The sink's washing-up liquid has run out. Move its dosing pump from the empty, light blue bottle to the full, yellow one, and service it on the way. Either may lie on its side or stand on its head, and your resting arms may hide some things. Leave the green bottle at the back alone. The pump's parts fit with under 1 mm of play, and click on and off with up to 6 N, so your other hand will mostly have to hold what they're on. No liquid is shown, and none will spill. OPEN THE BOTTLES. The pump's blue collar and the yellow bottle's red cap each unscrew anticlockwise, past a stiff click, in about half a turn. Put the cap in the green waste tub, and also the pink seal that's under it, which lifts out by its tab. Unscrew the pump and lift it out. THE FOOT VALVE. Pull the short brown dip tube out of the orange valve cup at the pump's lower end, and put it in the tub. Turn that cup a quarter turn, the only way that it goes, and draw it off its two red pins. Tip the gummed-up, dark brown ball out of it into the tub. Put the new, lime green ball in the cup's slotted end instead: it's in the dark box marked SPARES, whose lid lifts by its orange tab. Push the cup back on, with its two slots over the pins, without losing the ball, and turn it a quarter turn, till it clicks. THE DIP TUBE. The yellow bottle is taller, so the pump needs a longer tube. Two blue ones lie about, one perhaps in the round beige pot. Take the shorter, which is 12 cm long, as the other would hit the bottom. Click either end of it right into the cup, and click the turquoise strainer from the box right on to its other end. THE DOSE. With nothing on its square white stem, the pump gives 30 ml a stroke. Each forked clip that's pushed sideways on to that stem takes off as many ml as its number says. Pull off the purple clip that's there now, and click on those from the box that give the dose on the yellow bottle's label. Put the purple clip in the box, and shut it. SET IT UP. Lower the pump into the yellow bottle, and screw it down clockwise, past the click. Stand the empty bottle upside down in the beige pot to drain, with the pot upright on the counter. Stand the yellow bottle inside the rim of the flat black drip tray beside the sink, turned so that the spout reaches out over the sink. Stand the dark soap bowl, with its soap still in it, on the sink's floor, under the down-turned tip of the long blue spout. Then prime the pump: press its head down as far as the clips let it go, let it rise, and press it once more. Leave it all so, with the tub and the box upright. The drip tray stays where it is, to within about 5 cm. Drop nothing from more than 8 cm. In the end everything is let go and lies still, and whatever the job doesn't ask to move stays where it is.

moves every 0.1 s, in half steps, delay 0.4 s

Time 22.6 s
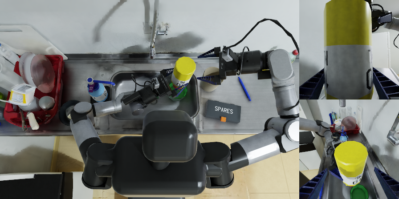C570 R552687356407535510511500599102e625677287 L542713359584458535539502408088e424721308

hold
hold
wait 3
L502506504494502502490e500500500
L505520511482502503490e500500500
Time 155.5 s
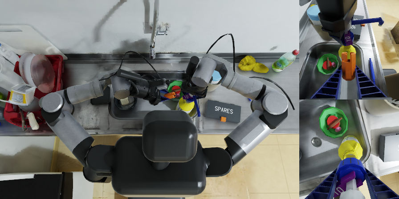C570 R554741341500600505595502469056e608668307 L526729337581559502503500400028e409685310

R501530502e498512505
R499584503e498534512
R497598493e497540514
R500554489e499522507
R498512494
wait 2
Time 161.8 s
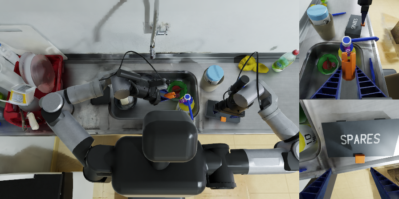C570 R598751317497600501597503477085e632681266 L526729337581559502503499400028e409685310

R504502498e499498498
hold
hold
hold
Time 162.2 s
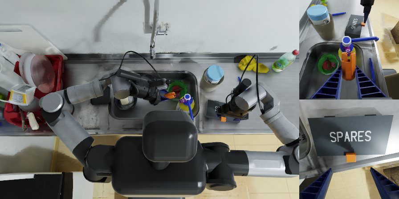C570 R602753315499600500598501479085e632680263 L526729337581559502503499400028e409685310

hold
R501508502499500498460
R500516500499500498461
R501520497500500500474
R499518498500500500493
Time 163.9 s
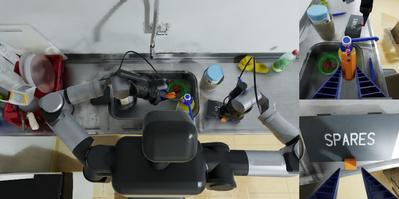C570 R602760315500600500598500480047e632678263 L526729337581559502503499400028e409685310

R500506500
R502506499
R502506499
R499506498
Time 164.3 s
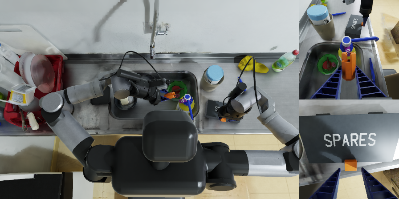C570 R602761315500600500598500480047e632678264 L526729337581559502503499400028e409685310

R499506498
R500506500
R500506500
R500506500
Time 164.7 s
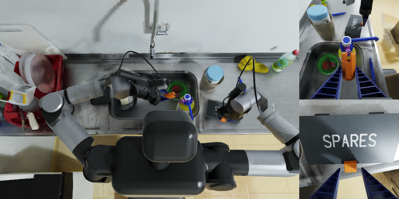C570 R602762315500600500598500480047e632678264 L526729337581559502503499400028e409685310

hold
hold
hold
hold
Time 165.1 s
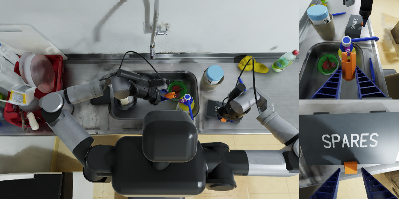C570 R602763315500600500598500480047e632678264 L526729337581559502503499400028e409685310

R502500499500500500494
R500500500500500500494
R500500500500500500487
R500500500500500500487
R500500500500500500487
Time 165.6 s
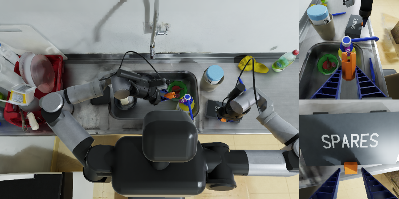C570 R602764315500600500598500479045e632678264 L526729337581559502503499400028e409685310

R500500500500500500487
R500500500500500500487
R502500499500500500487
R500500500500500500494
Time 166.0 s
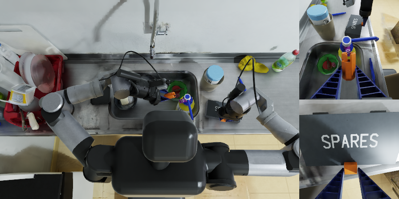C570 R602764315500600500598500480028e632678264 L526729337581559502503499400028e409685310

R500500500500500500494
R500500500500500500494
R500500500500500500504
hold
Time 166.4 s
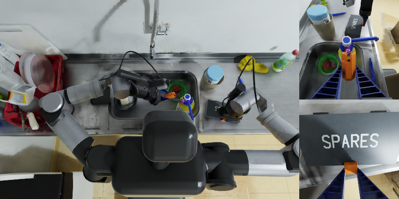C570 R602764315500600500598500479026e632678264 L526729337581559502503499400028e409685310

hold
R501488502502500499500
R502476504504500500500
R502472506506500500500
R500472506506500500500
R502472510508500499500
R501472513508500499500
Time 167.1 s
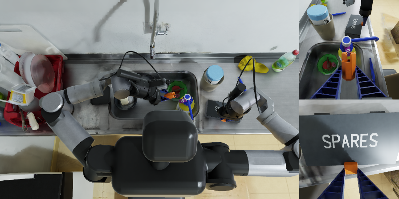C570 R602761315500600502598500479026e632679263 L526729337581559502503499400028e409685310

R501474513506500498500
R502474514506500498500
R502474516506500500500
R503474518508500499500
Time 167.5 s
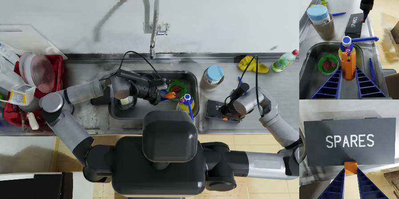C570 R602756317501600506598500480026e632681261 L526729337581559502503499400028e409685310

R504474520508500499500
R502474521508500499500e498484501
R503476523506502500500e497478503
R504480524506500500500
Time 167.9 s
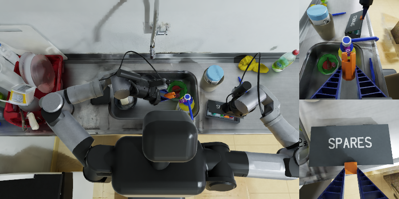C570 R603751319502599510598500480026e632680260 L526729337581559502503499400028e409685310

R505480526508500499500
R505478528508500499500
R506480530508500499500
R506482530508500499500
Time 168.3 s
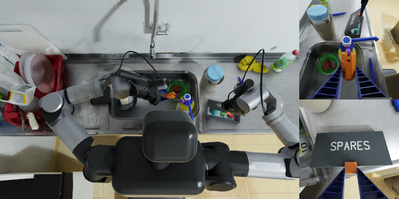C570 R604747323503599514598500479026e632678261 L526729337581559502503499400028e409685310

R507484532508500499500
R506486530508500499500
R505490528508500499500
R506490530508500499500
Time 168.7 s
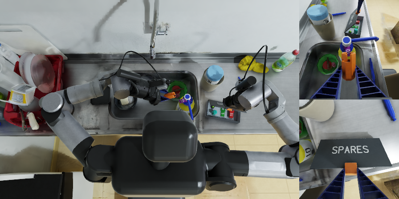C570 R605743328504598519598500479026e632676262 L526729337581559502503499400028e409685310

R507492532506500500500
R506492530506500498500e493476509
R502496516
R502498516504500498500
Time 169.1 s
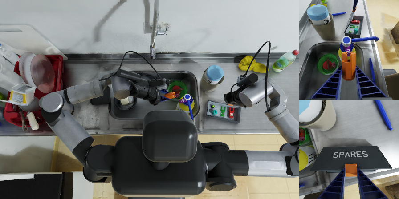C570 R606741333505597524598500479026e631673264 L526729337581559502503499400028e409685310

R505498522506500500500
R505500522
R503500518504500500500
R502500516
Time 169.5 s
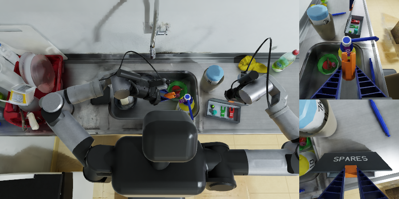C570 R607740338506596526598500479026e630670265 L526729337581559502503499400028e409685310

R502500516504500498500
R503500512
R502502510
R501502513503500501500
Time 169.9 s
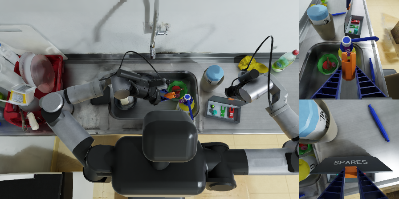C570 R608740342506595529598500479026e630668266 L526729337581559502503499400028e409685310

R502502510
R502502510503500501500
R501504508
R501504508502500499500
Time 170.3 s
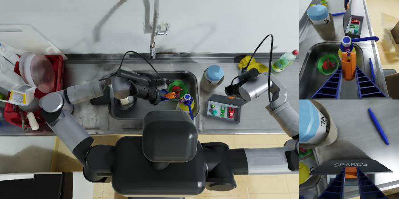C570 R608740344507595531598500479026e629666267 L526729337581559502503499400028e409685310

R500502506
R500502504
R500502504
R500504506502500499500
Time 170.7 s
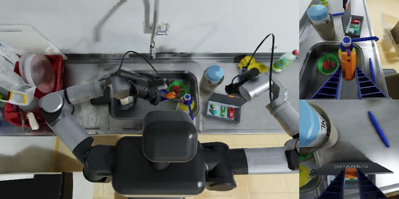C570 R608740346507594532598500479026e628665267 L526729337581559502503499400028e409685310

R500504504
R500502504
R500502504
R500502504503500501500e502504499
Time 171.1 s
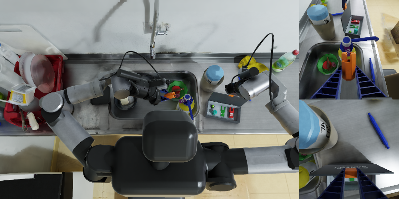C570 R609740347507594533598500479026e628663268 L526729337581559502503499400028e409685310

R500502504e503506497
R500502504
R500502504
R500502504
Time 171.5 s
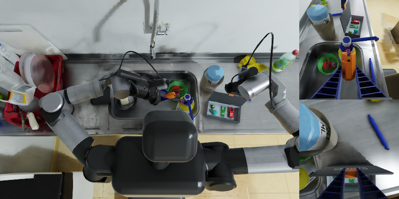C570 R609741348507594534598500479026e627662269 L526729337581559502503499400028e409685310

hold
hold
hold
hold
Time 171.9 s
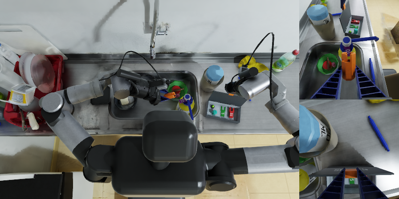C570 R609741349507594534598500479026e627662269 L526729337581559502503499400028e409685310

hold
R500502500500500500516
R500502500500500500516
R499502498500500500511
hold
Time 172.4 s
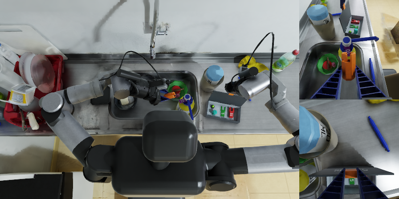C570 R609741349507594535598500479026e627662269 L526729337581559502503499400028e409685310

hold
hold
hold
hold
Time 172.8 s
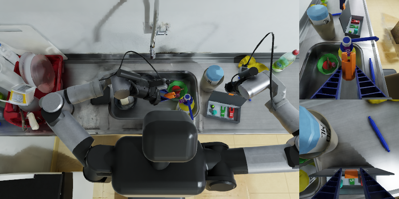C570 R609741349507594535598500479041e627662269 L526729337581559502503499400028e409685310

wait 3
R498482496e506512493
R496454484e513530484
R494446485e513534484
R494470496e506518493
R498492501
hold
hold
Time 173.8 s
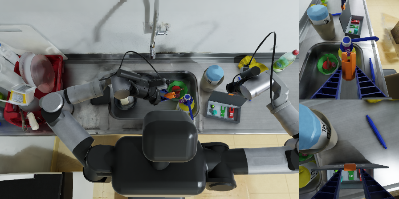C570 R609735346507594534598500479041e629665267 L526729337581559502503499400028e409685310

hold
hold
L505506507e506504504
L517520525496494500490e520512516
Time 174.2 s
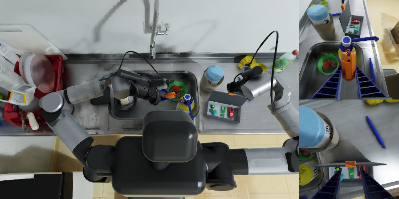C570 R609734346507594535598500479041e629667267 L526729337581559502503499400028e410685311

L533544549492486501490e538522529
L546568568488482503490e557528539
L552590573487480505490e574534543
L554612577489476511490e586538540
L556626572494478516490e597538535
L552628563498482516490e603536528
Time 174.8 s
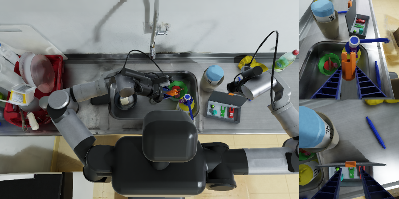C570 R609734346507594535598500479041e629667267 L532738345580560505511494401028e418689315

L544622553503484518490e598532517
L534610544506486519490e591528510
L529586533508490514490e580522504
L520560526509494511490e560516499
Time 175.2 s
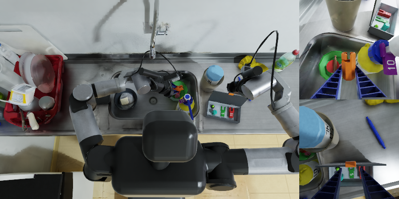C570 R609734346507594535598500479041e629667267 L544763360573567514527491404028e436697322

L511534517506498508490e536508498
L506512508e517502499
L502500504
hold
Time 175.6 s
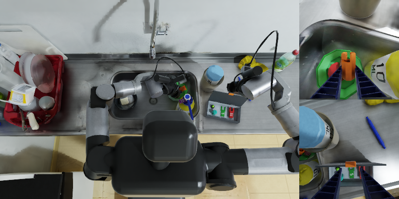C570 R609734346507594535598500479041e629667267 L550782367563574523535499406028e451702324

hold
hold
hold
hold
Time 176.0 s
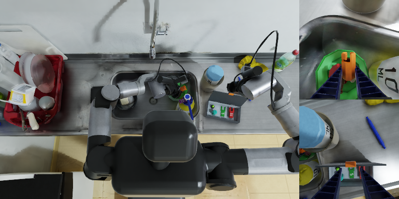C570 R609734346507594535598500479041e629667267 L550783368562575523535500406028e455702323

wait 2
L500500500482478492490
L500500500464458487490
L498502501459452485490
L498502501459450485490
L498504501459450485490
L498502501459452485490
L498502501459452485490
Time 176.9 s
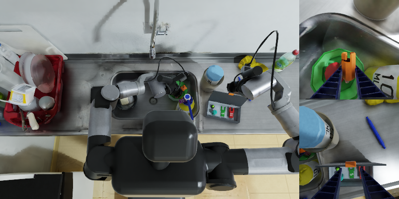C570 R609734346507594535598500479041e629667267 L551783368563574523556478420028e454703323

L498502501459450485490
L498504501459450485490
L498502501459452485490
L496502502458452483490
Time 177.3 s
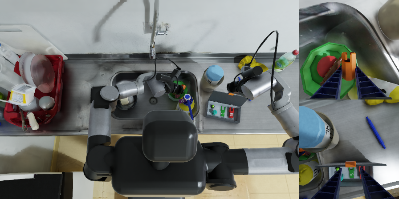C570 R609734346507594535598500479041e629667267 L551783368563574523575450457028e454705323

L496502502459450485490
L496502502457450485490
L500500500459454485490
L496502502459452485490
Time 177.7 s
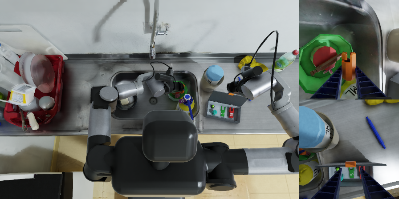C570 R609734346507594535598500479041e629667267 L551783367563574523575435504028e453706322

L496504502459450485490
L498502501477472492490
L497502499495494498490
hold
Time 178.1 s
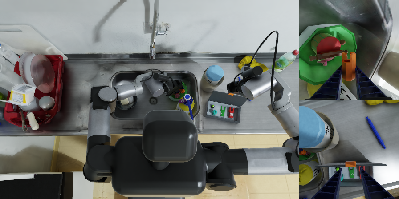C570 R609734346507594535598500479041e629667267 L551783368563574523557436551028e452707322

hold
hold
hold
hold
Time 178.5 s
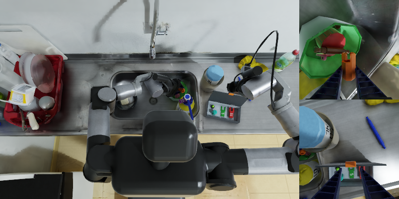C570 R609734346507594535598500479041e629667267 L551783368563574523548439563028e451708322

hold
hold
hold
hold
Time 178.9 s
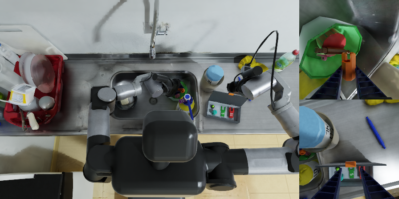C570 R609734346507594535598500479041e629667267 L551783368563574523548439563028e451708322

hold
hold
hold
hold
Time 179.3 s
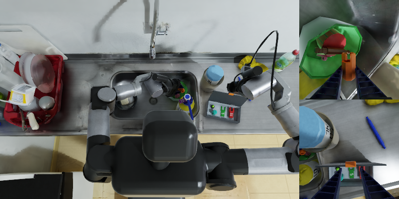C570 R609734346507594535598500479041e629667267 L551783368563574523548439564028e451708322

hold
hold
hold
L498496496502502499490e494500500
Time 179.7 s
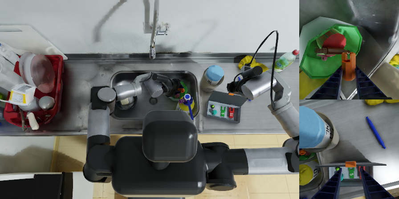C570 R609734346507594535598500479041e629667267 L551783368563574523548439564028e451708322

L492478492503506497490e476500499
L482454488505512491490e453498496
L472428484510518487490e432496492
L461410479516522487490e416494485
L453394476523524488490e408492478
L445388473528524490490e406488472
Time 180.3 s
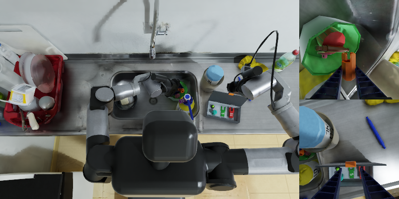C570 R609734346507594535598500479041e629667267 L549778366566572522549436560028e445707321

L441390468534526492490e410484466
L442402466535524496490e419482462
L449422465532520498490e433482465
L461442469526518500490e451484471
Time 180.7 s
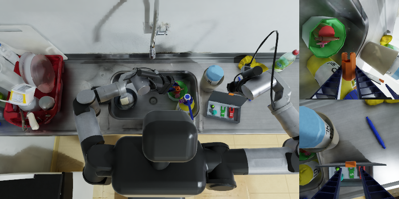C570 R609734346507594535598500479041e629667267 L538757363575563521552424539028e428706317

L475468478516510502490e471490482
L492488490507504501490e489496494
L498500496
hold
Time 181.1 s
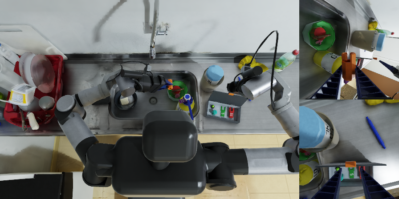C570 R609734346507594535598500479041e629667267 L527741356579556523555417512028e414702311

hold
hold
R497500499e500500500
R488500498499496503500e500504500
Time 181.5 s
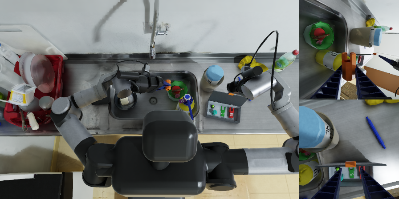C570 R609734346507594535598500479041e629667266 L526739355580556524555417509028e412701309

R478502494499492507500e503510501
R466504491496490510500e503516503
R454504489494488511500e503518507
R443502487495482513500e504522509
R432502483495476515500e503526512
R422502480494474516500e501526519
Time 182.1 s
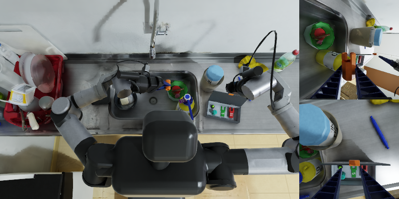C570 R604734345501594534599504484041e630669267 L526739355580556524555417509028e412701309

R415498479494470516500e499526529
R410494477494464516500e495524535
R406492472493460514500e493520540
R409490469494458511500e489514546
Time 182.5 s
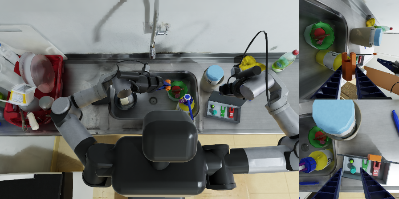C570 R591734342487595529599514499041e630674270 L526739355580556524555417509028e412701309

R414486465492458508500e485508547
R421486462493458505500e482504551
R429486460494458502500e481498547
R440486460496460500500e479492543
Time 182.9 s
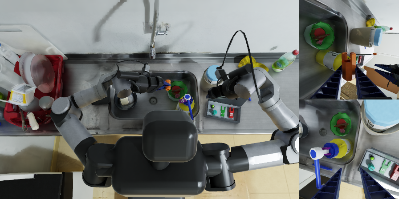C570 R572732336470594518593525526041e629678278 L526739355580556524555417509028e412701309

R450486463497464499500e479490539
R462490466497468497500e481488532
R473492472497474497500e483488527
R483494479498482496500e486490519
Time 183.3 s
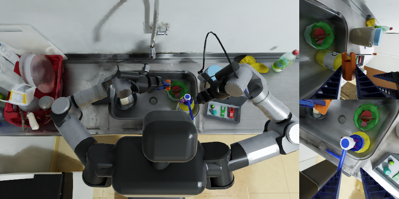C570 R557729328464593504581529551041e625678287 L526739355580556524555417509028e412701309

R490498487499490498500e492494512
R497500493e497498503
hold
hold
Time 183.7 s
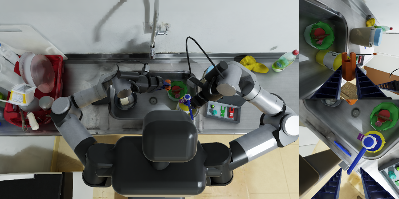C570 R550727323466594496571528565041e622676293 L526739355580556524555417509028e412701309

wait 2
R495504498497498499500e495502509
R481514497497492499500e486508523
R463528494497482497500e473512539
R447542487498474494500e459512556
R437552479498468490500e442510568
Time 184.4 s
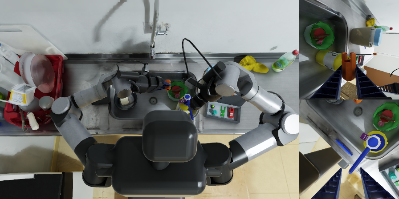C570 R550727321467594494569528567041e620676295 L526739355580556524555417509028e412701309

R435560469498460486500e425506575
R440564465500456480500e410498575
R451568462504452474500e397490569
R467570464507452469500e388482560
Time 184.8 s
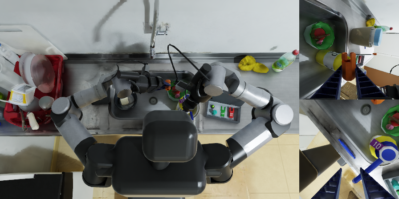C570 R539735319472595487557527577041e612678305 L526739355580556524555417509028e412701309

R486568471510452468500e387476547
R501562482514456466500e392472532
R514552492515460468500e400472520
R522540501514466472500e418474511
